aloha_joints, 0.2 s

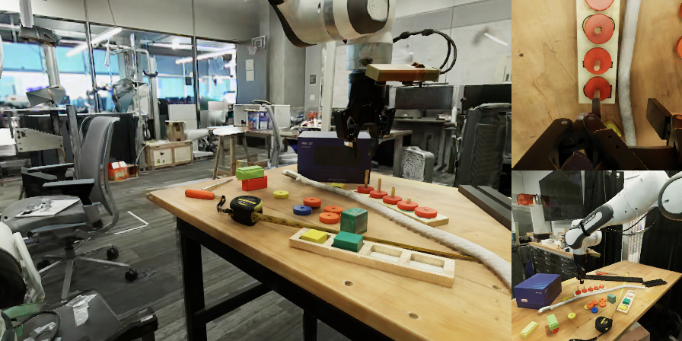R joints 16 27 -11 -94 7 122 -67, 681 80 107, 4 0 -100, -94 35 -3, 45. Camera 58 -288 220, 64 74 -21, 75 -66 -1
[0.284, 0.471, -0.200, -1.633, 0.115, 2.130, -1.170, 0.56]

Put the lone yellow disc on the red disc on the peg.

[0.350, 0.392, -0.195, -1.744, 0.099, 2.139, -1.099, 0.55]
